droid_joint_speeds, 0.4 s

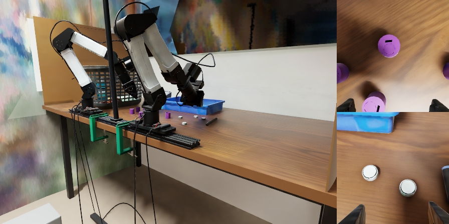R joints -13 67 14 15 -19 -12, 300 -263 84, 80 15 -58, 17 -98 -1, 45. L joints -38 63 36 -36 0 -2, 205 96 108, 37 -27 -89, -59 -81 0, 52. Camera -519 -792 242, 74 64 -20, 66 -75 0

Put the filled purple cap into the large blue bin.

[1.03, -0.30, -0.02, -0.41, 0.98, 0.81, 0.44, 0.00, 0.00, 0.00, 0.00, 0.00, 0.00, 0.46]
